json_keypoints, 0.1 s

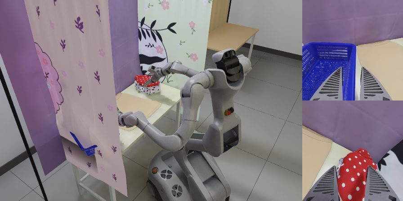R 640 -30 134, 76 15 -63, 51 -75 43, 91. L 360 498 121, 83 3 -55, 4 -100 0, 55. Base. Camera -992 1108 1282, 67 -49 -56, -59 -81 0
{"right": {"points": [548.6, -48.2, 209.4, 612.1, 11.4, 110.1, 668.0, -71.3, 157.7]}, "left": {"points": [259.8, 495.0, 186.8, 361.2, 460.9, 120.7, 358.3, 535.9, 120.3]}, "base": [0.0, 0.0, 0.000]}

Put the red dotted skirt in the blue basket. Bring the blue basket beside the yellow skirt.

{"right": {"points": [552.0, -45.6, 201.3, 615.8, 13.7, 102.1, 671.3, -68.9, 149.7]}, "left": {"points": [264.1, 496.0, 177.3, 364.8, 463.9, 111.0, 363.2, 531.8, 110.5]}, "base": [-0.1, 0.0, 0.000]}
